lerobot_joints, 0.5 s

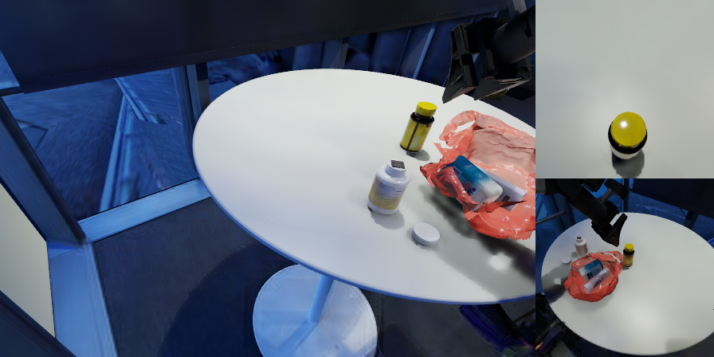R joints -2 117 101 -31 13 11, 522 -49 163, 65 -24 -72, -32 -95 3, 63. Camera 280 522 371, 65 -42 -64, -52 -86 4
{"j1.pos": -2.1, "j2.pos": 117.1, "j3.pos": 100.7, "j4.pos": -31.2, "j5.pos": 12.7, "j6.pos": 11.1, "grip.pos": 85}

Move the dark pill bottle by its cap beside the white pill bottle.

{"j1.pos": -3.2, "j2.pos": 120.0, "j3.pos": 105.9, "j4.pos": -32.9, "j5.pos": 11.9, "j6.pos": 12.0, "grip.pos": 84}
